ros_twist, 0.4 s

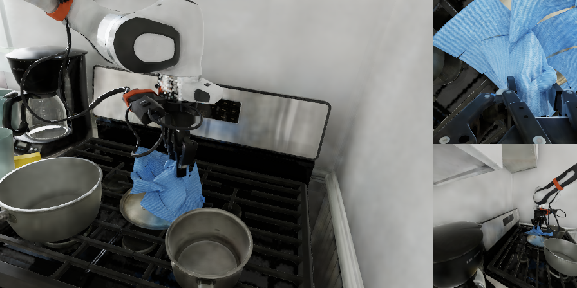R 594 -314 143, -2 -2 -100, 56 83 -2, 38. Camera 124 -605 474, 83 35 -43, 43 -90 10

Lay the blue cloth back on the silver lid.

twist: {linear: {x: 0.000, y: 0.000, z: 0.000}, angular: {x: 0.00, y: 0.00, z: 0.00}}
gripper: {position: 0.079}
